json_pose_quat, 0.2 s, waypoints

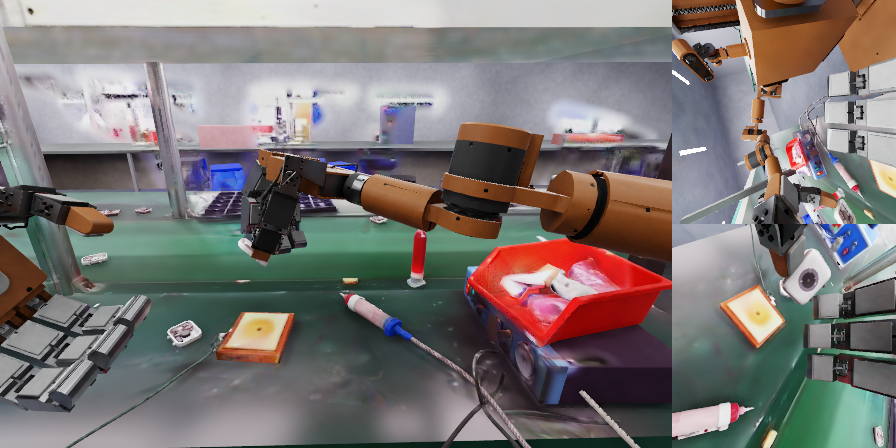R 525 113 155, -31 26 -92, -95 1 32, 37, tips -135 -51 132, -144 -103 130, -111 -122 127, -89 -148 114. L 356 240 219, -15 -92 37, -54 -23 -81, 68, tips -131 54 133, -162 133 129, -136 159 128, -111 184 116. Base. Camera 72 1 364, 94 0 -35, 0 -100 0
{"right": {"position": [0.525, 0.113, 0.155], "rotation": [0.024, 0.672, -0.712, -0.202], "gripper": 0.037, "thumb": [-0.135, -0.051, 0.132], "index": [-0.144, -0.103, 0.130], "middle": [-0.111, -0.122, 0.127], "ring": [-0.089, -0.148, 0.114]}, "left": {"position": [0.356, 0.240, 0.219], "rotation": [0.277, 0.099, -0.553, 0.779], "gripper": 0.068, "thumb": [-0.131, 0.054, 0.133], "index": [-0.162, 0.133, 0.129], "middle": [-0.136, 0.159, 0.128], "ring": [-0.111, 0.184, 0.116]}, "base": [0.000, 0.000, 0.000]}

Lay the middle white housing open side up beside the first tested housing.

{"right": {"position": [0.518, 0.108, 0.175], "rotation": [0.011, 0.672, -0.691, -0.264], "gripper": 0.036, "thumb": [-0.135, -0.051, 0.133]}, "left": {"position": [0.356, 0.240, 0.220], "rotation": [0.275, 0.100, -0.554, 0.779], "gripper": 0.067}, "base": [0.000, 0.000, 0.001]}
